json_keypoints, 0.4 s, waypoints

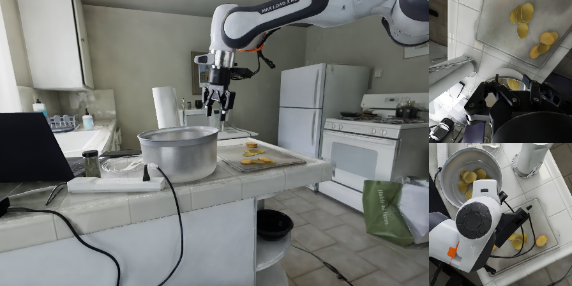R 755 117 171, 17 1 -99, -98 9 -17, 69. Camera 219 692 243, 67 -71 -21, -73 -68 -3
{"arm": {"points": [734.8, 116.1, 289.2, 798.8, 113.1, 178.5, 711.8, 120.8, 163.4]}}

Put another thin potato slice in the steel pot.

{"arm": {"points": [711.9, 34.7, 252.2, 764.0, 35.0, 135.3, 675.6, 39.6, 129.6]}}
